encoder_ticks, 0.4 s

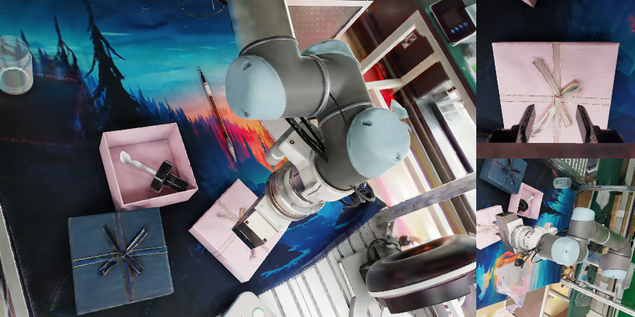R joints -8 -57 66 -98 -89 -213, 728 3 77, 0 0 -100, -44 90 0, 45. Camera 798 -377 761, -24 50 -83, 38 84 39
1956,1403,2793,928,1030,-376,45

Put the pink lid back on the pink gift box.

1956,1402,2799,923,1031,-377,44
